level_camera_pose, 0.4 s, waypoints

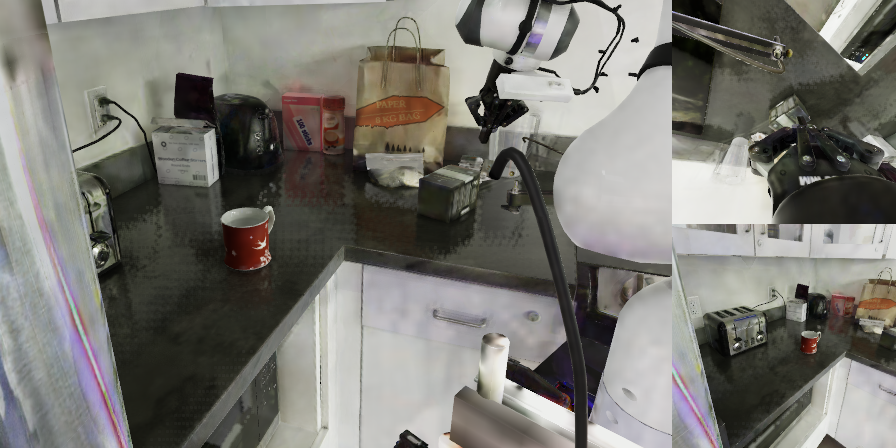R 299 320 1101, -15 94 32, -98 -10 -17, 0. Camera 539, 0 42 91, 100 0 0
R575580525485594532402490483000

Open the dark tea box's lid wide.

R578589538475594522407483469000
